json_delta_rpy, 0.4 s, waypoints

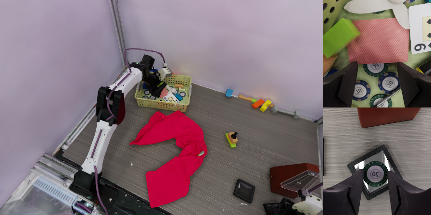R 219 -396 42, 70 -4 -71, -6 -100 -1, 38. L 588 281 24, 44 -37 -82, -65 -76 0, 62. Camera -12 -10 803, 53 23 -82, 40 -92 0

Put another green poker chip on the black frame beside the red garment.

{"right": {"grip": 0.32}, "left": {"position": {"x": -1.4, "y": -2.0, "z": -1.7}, "rotation": {"roll": -0.5, "pitch": 0.8, "yaw": 0.4}}}
